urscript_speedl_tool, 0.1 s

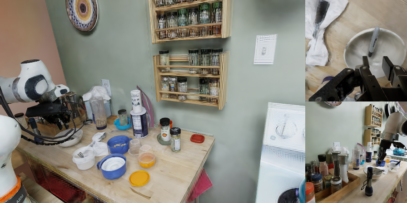R -475 393 800, 1 97 26, -100 2 -1, 25. Camera 516, -3 35 94, 100 8 0

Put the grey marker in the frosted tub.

speedl(in_tool([0.001, -0.003, -0.005, 0.01, -0.03, 0.01]), a=5)
rq_move(181)
